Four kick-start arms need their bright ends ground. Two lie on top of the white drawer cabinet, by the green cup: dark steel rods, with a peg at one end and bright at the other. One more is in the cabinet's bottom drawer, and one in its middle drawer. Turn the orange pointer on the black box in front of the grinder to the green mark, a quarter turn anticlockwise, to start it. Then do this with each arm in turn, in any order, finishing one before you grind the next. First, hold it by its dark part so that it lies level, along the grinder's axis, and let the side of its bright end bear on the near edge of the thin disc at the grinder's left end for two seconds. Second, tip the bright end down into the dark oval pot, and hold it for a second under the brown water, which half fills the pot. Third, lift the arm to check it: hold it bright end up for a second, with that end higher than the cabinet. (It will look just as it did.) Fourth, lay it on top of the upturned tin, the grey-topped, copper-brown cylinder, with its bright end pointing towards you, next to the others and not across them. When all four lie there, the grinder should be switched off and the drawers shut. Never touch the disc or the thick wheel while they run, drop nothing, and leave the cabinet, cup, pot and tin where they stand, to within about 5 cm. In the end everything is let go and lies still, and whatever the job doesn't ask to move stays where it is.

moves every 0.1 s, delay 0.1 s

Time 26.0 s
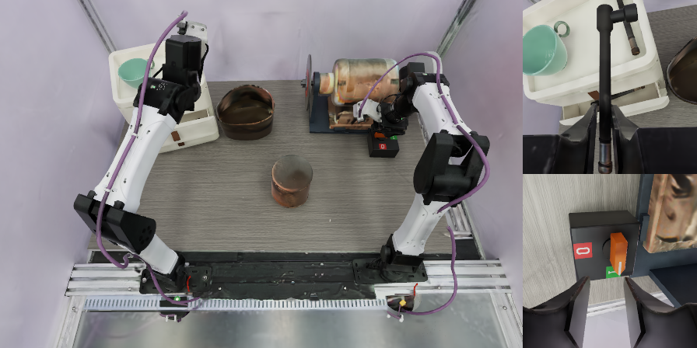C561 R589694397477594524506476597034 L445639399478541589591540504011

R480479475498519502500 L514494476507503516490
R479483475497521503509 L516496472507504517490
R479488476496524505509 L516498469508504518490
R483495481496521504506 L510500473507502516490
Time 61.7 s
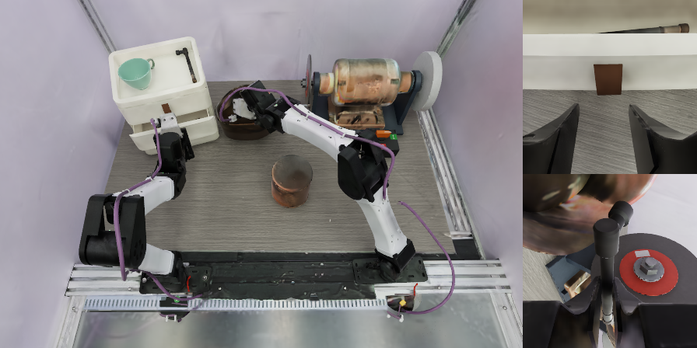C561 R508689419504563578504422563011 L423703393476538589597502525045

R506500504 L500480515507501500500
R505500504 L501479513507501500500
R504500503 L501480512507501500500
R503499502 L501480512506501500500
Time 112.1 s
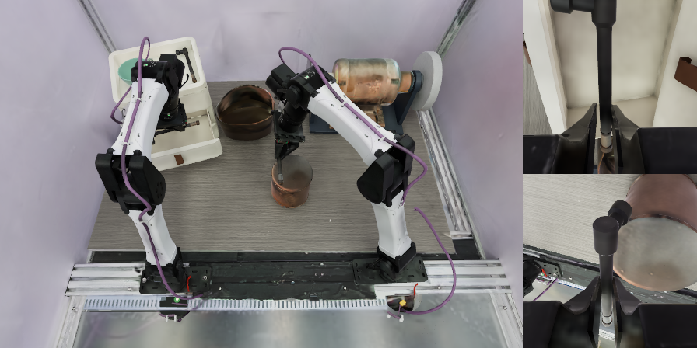C561 R504680366472596504596528504011 L432680392467593517474474593011

R504534501497501490490
R505531501498501491490
R504531500498501492490
R504531498498501492490
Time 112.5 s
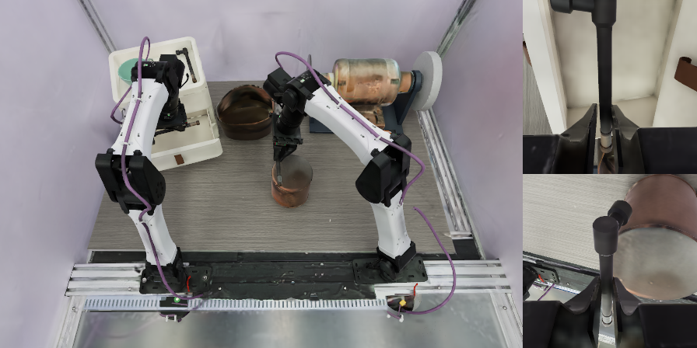C561 R504685367475597504597525504011 L432680392467593517474474593011

R504527498498501493490
R504525498498500494490
R505524497498500494490
R506523497498500494490
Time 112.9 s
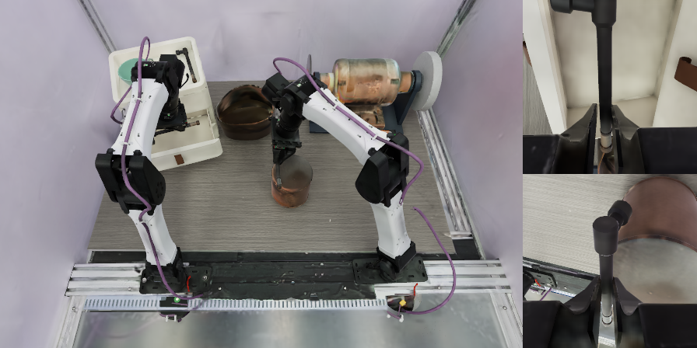C561 R504688367476597504597524503011 L432680392467593517474474593011

R507519496498500494490
R506516496498500494490
R506514497499500494490
R507514496498500494490
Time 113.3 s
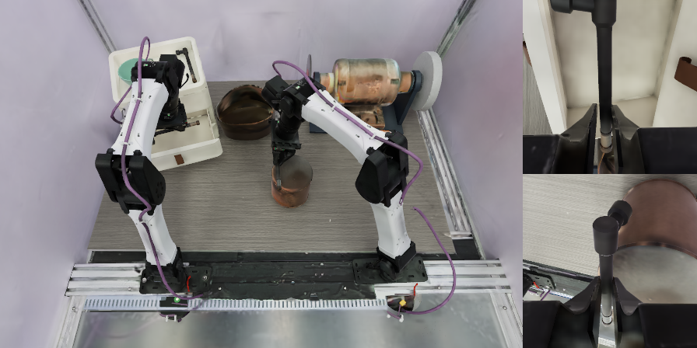C561 R504690367476597503597524503011 L432680392467593517474474593011

R507514496498500494490
R506513496498500495490
R504510497499500496490
R502506498
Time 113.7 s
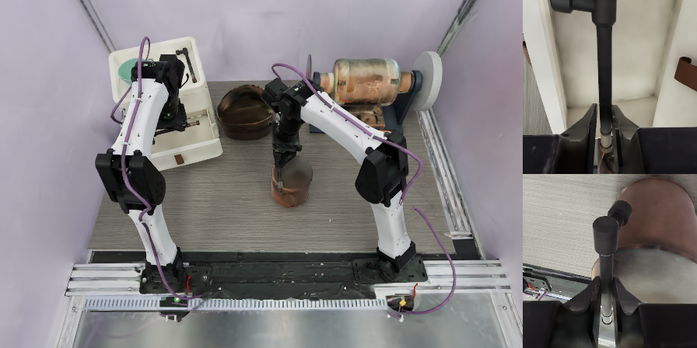C561 R505692366480598502598520503011 L432680392467593517474474593011

R501503500
hold
hold
hold
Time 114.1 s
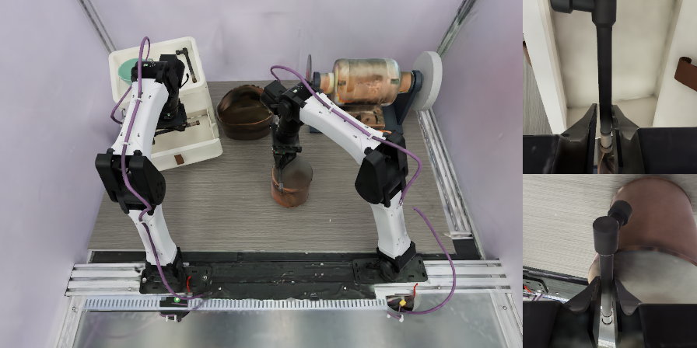C561 R506693366481598503598519503011 L432680392467593517474474593011

hold
hold
hold
hold
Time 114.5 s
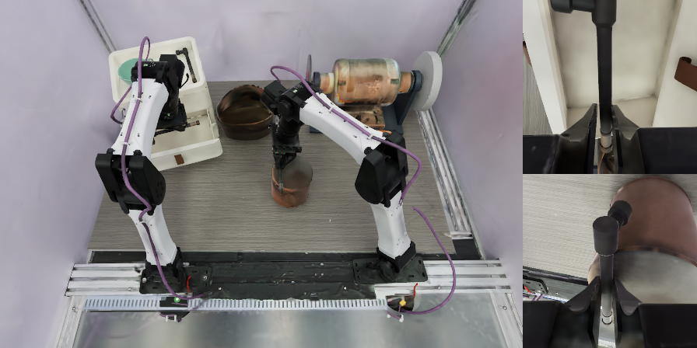C561 R506693366481598503598519503011 L432680392467593517474474593011

hold
hold
hold
hold
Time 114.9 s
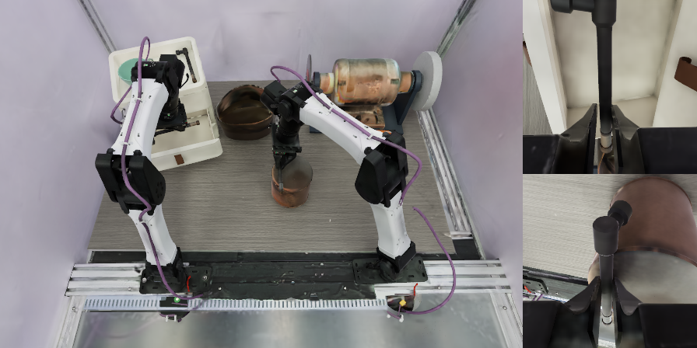C561 R506693366481598503598519503011 L432680392467593517474474593011

hold
hold
hold
hold
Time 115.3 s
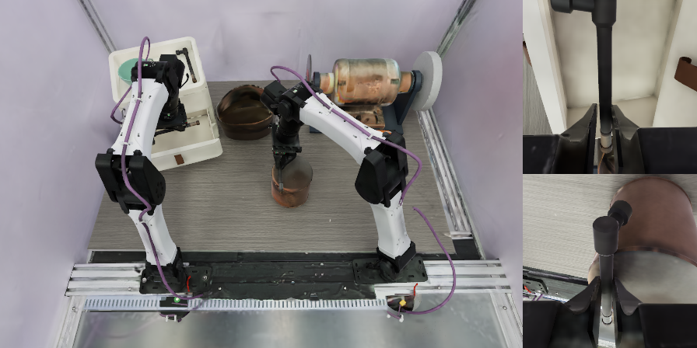C561 R506693366481598503598519503011 L432680392467593517474474593011

hold
hold
hold
hold
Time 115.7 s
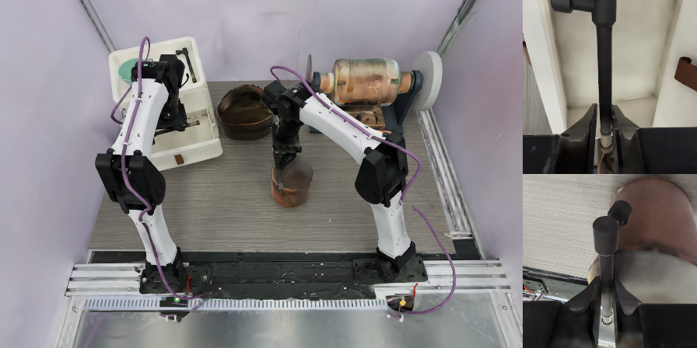C561 R506693366481598502598519503011 L432680392467593517474474593011

hold
hold
hold
hold
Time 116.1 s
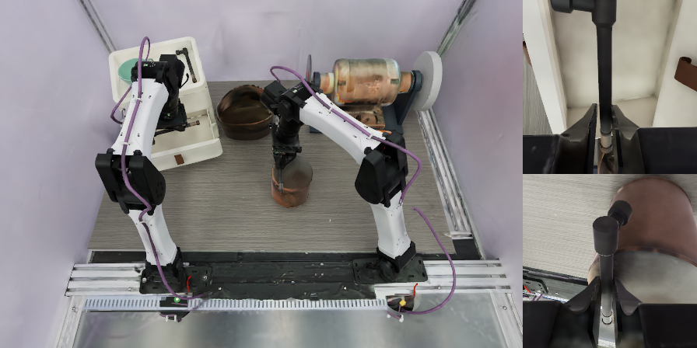C561 R506693366481598502598519503011 L432680392467593517474474593011

hold
hold
hold
hold
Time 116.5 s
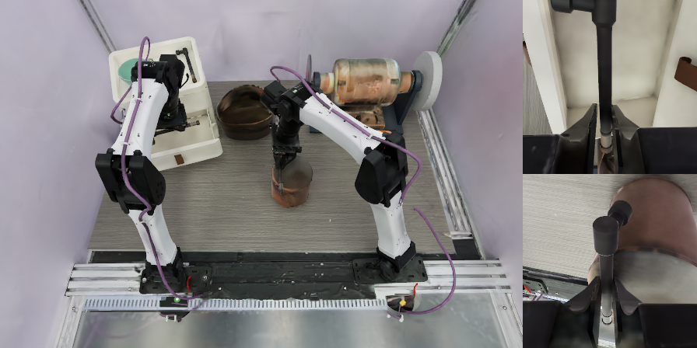C561 R506693366481598502598519503011 L432680392467593517474474593011

hold
hold
hold
hold
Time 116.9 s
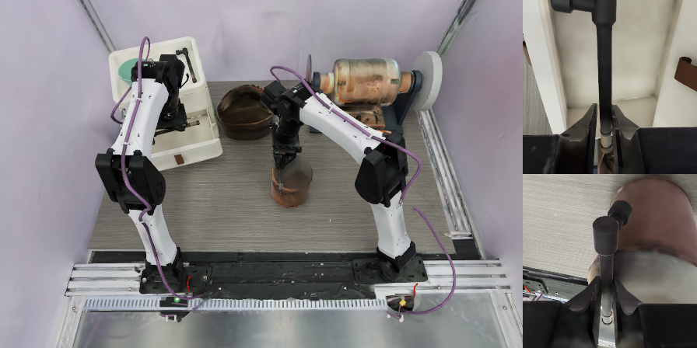C561 R506693366481598502598519503011 L432680392467593517474474593011

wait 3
R500501499
R500502500
R500502500
R500502500
R500502499
R500502499
R500502500
R500502500
hold
R500502500
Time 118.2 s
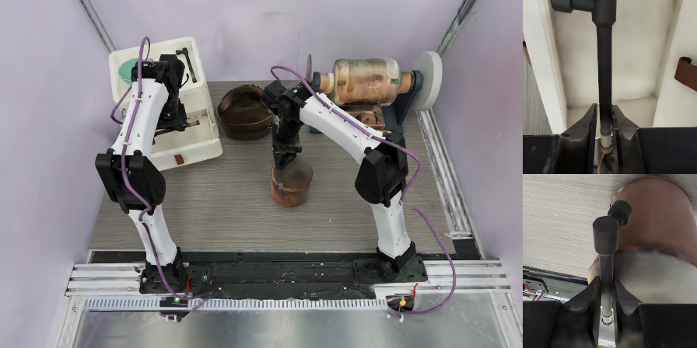C561 R506693366481598502598519503011 L432680392467593517474474593011

hold
hold
hold
hold
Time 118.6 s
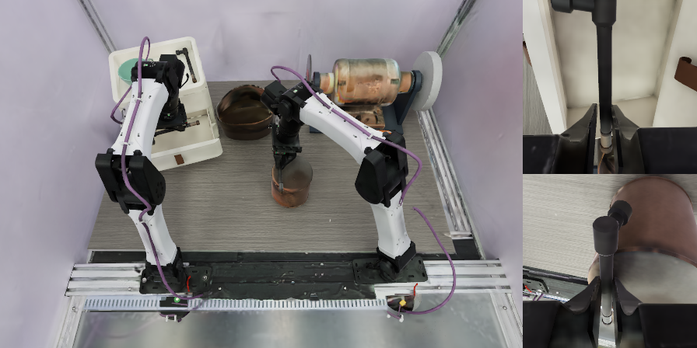C561 R506693366480598502598519503011 L432680392467593517474474593011

hold
hold
hold
hold
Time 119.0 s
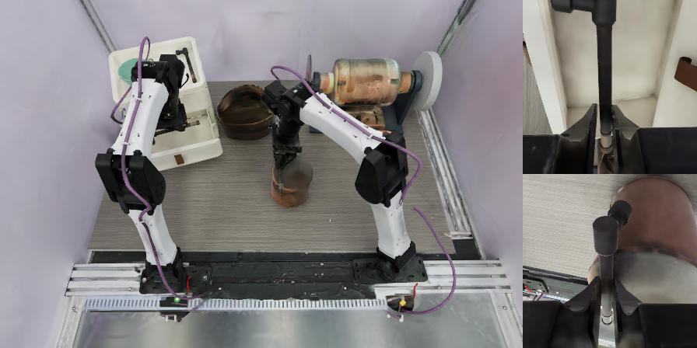C561 R506693366480598502598519503011 L432680392467593517474474593011

hold
hold
hold
hold
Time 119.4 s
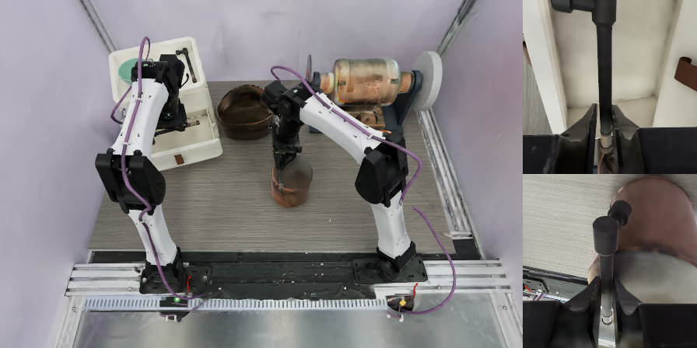C561 R506693366480598502598519503011 L432680392467593517474474593011

hold
hold
hold
hold
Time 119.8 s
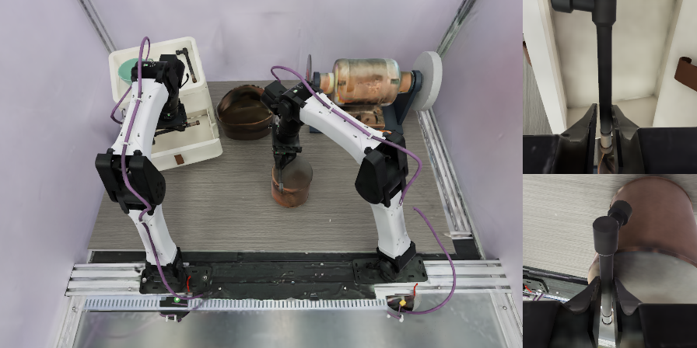C561 R506693366480598502598519503011 L432680392467593517474474593011

hold
hold
hold
hold
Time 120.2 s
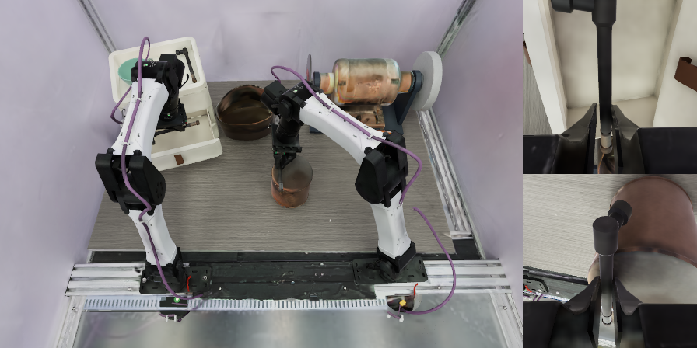C561 R506693366480598502598519503011 L432680392467593517474474593011

hold
R500502500
hold
hold
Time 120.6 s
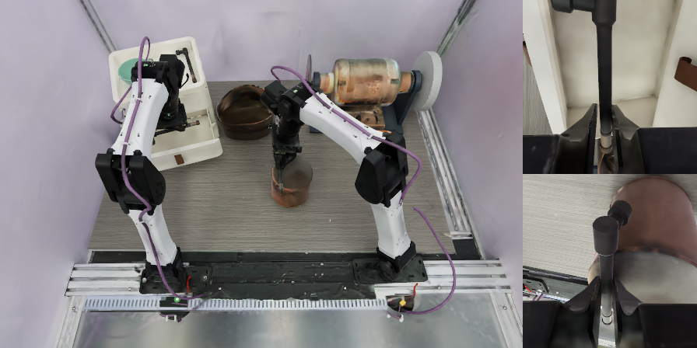C561 R506693366480598502598519503011 L432680392467593517474474593011

hold
hold
hold
R500502500
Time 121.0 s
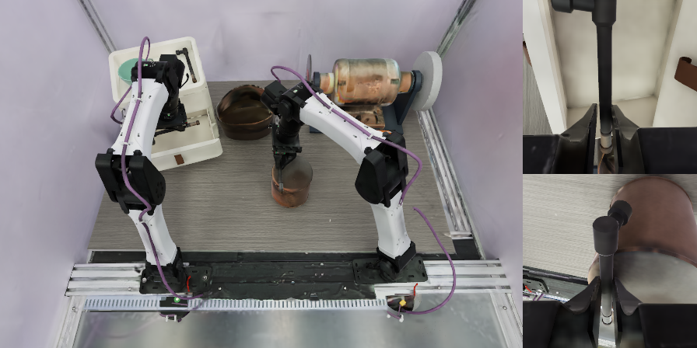C561 R506693366480598502598519503011 L432680392467593517474474593011

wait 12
R500501500500500500514 L506489492506503500490
R500500501500500500508 L512479483512507499490
R500499501500500500507 L512474481514507499490
R503500500 L521465485517513498490
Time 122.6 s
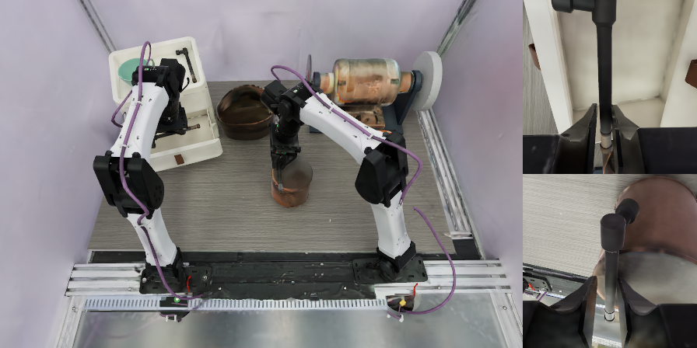C561 R504693366478598502598522503019 L433680387468593519476472593011

R503500500 L527466495519517497490
R505493499 L534481502516522497490
R506486498500499499500 L539491506514525498490
R506475499500499503500 L542493511514527498490
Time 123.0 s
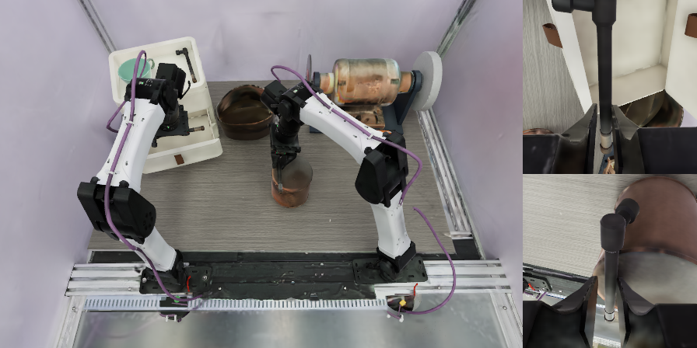C561 R505693365479598501598521503019 L440673382473590536491461592011

R504464500500498507500 L543490513515528497490
R501455503502496514500 L543486512517529497490
R501450506504494519500 L542482511518529497490
R500451509506491522520 L543481509519529497490
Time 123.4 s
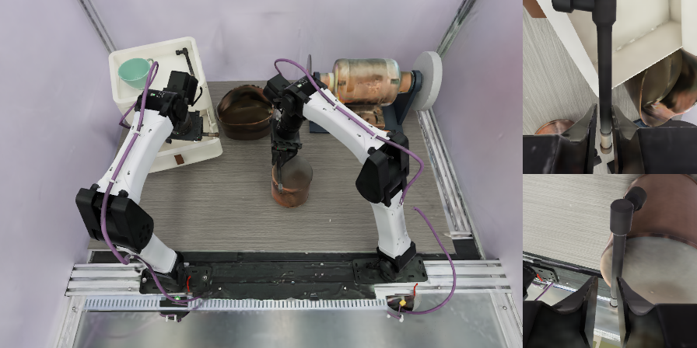C561 R504687366471596499596529502019 L450675382484587546514456588011

R497448513509488524520 L543480508520529497490
R492449517513485526515 L544479508521529497490
R490450520515484527500 L544478507522529497490
R488453519516483527500 L544476507523529497490
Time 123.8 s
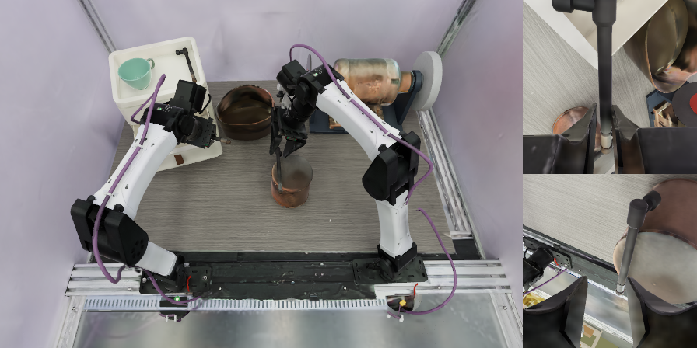C561 R504679370453588498588547510038 L460676379497583556536449578011

R487452518517482527500 L544474506524529497490
R483450515518481527500 L544472505524529497490
R481450513518481527500 L544470504525529497490
R480453510518480526500 L543469503526529496490
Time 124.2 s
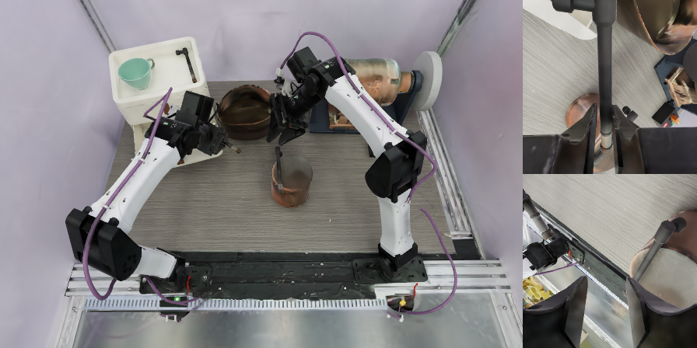C561 R501669374434575499573564526038 L469676375510577563555443560011

R480458509517480526500 L543468501527528496490
R481463510516482524500 L543467500528528495490
R482468511515483522500 L543465499529528495490
R487475509512487516500 L536464504525521494490
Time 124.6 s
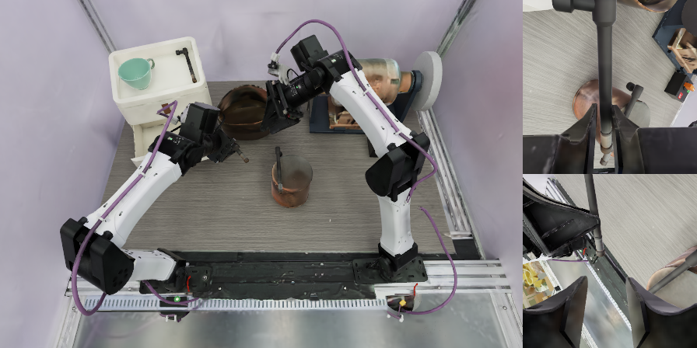C561 R496660376420560496553573542038 L477676370524569568569438538011

R492481507510491512500 L533463504525520493490
R496486505507494507500 L531462505524518492490
R498489505506496505500 L531464503524518492490
R499490505506497504500 L528464504521515492490
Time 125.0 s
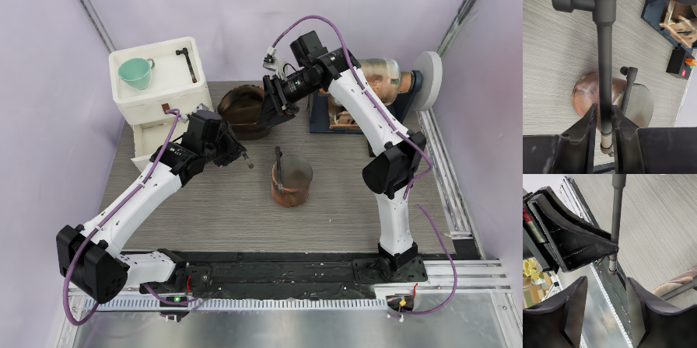C561 R493657377416554493545575548038 L481676367533563570575437521011

R500493504505498503500 L527463505520513491490
R501494503504498503500 L525463505519512491490
R500495502503499502500 L524465504519512491490
R500496502 L524465503519512491490
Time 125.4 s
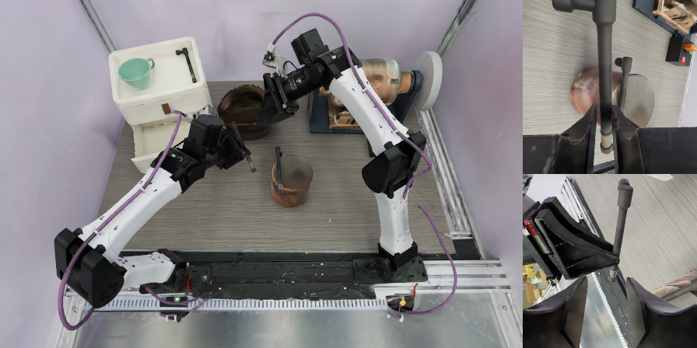C561 R494656378415553493542575551038 L483676366538560570577437512011

R499498501 L524465503519512490490
L525464503518511490490
L523464505517510490490
L521463507516508489490
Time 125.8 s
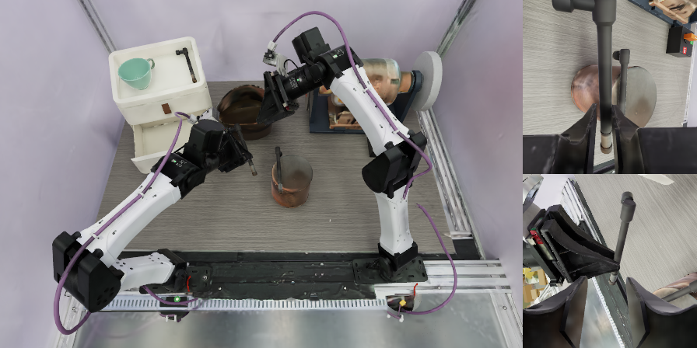C561 R493655378415552494541574553038 L485676364542558570578438505011

L519463508515507489490
L518464509514506489490
L518464509514505489490
L518464509514505489490
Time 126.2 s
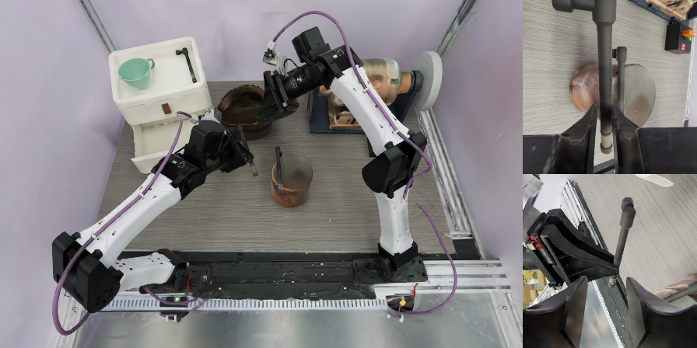C561 R493655378415552494541574553038 L485676363543557570578437503011

L517465509514505489490
L514469509512504491490
L511475509510502492490
L508482509508501494490
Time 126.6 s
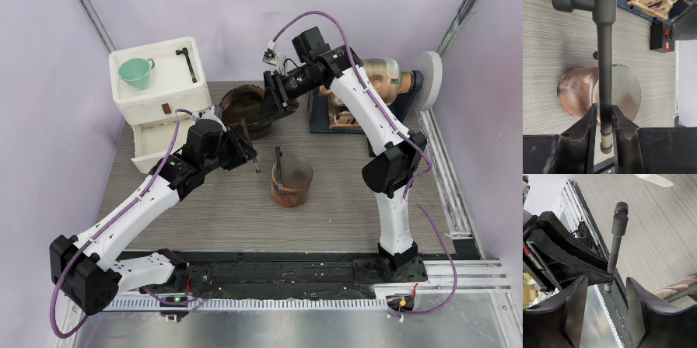C561 R493655378415552494541574553038 L488671364549549572574433495011

L506486508506500496490
L504490506504500497490
L502495504
L501498502
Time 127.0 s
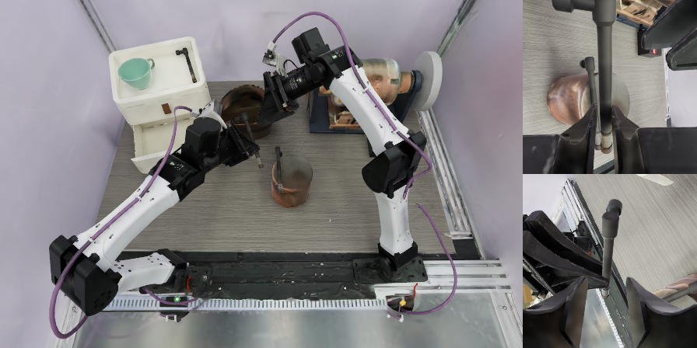C561 R493656378415552494542574553038 L490667365551544574572431491011

hold
hold
L499502501
L499502501
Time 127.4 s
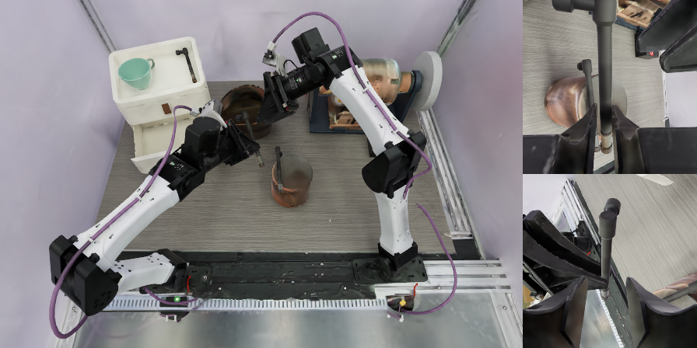C561 R493656378415552494542574553038 L490667366551543574571430491011

hold
hold
hold
hold
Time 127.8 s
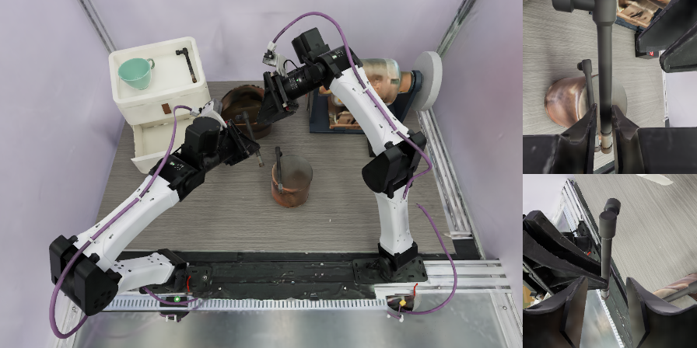C561 R493656378415552494542574552038 L490667366551543574571430491011

hold
hold
hold
hold
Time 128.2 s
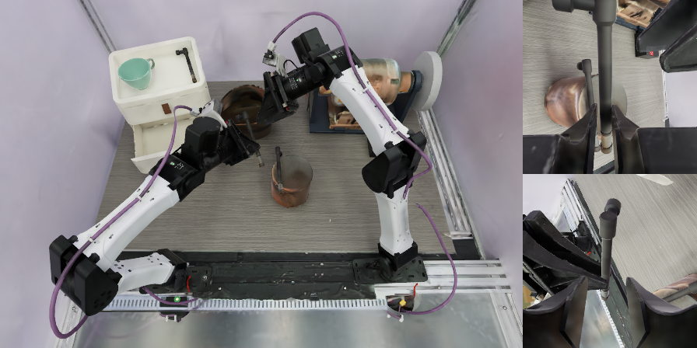C561 R493656378415552494542574552038 L490667366552543574571430491011

hold
hold
hold
hold
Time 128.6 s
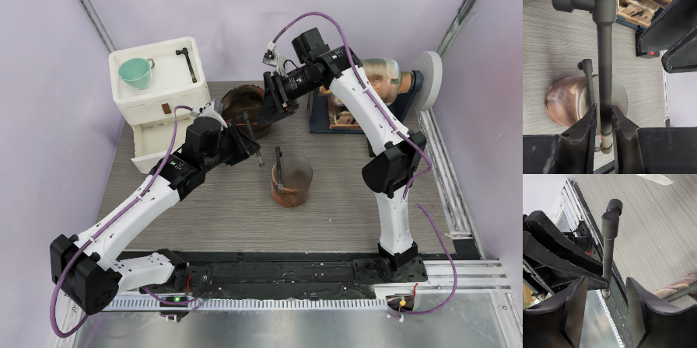C561 R493656378415552494542574552038 L490667366551544574571431491011

hold
hold
hold
hold
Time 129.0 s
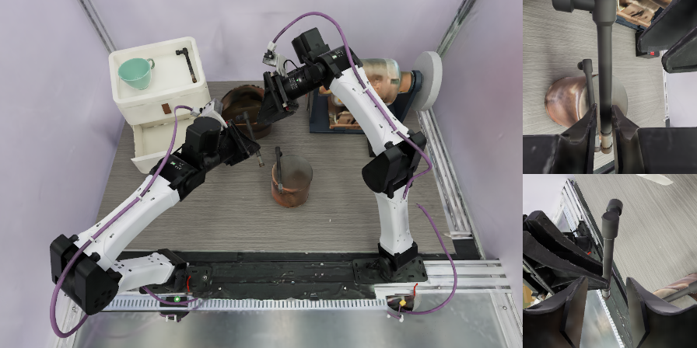C561 R493656378415552494542574552038 L490667366551544574571431491011

hold
hold
hold
hold
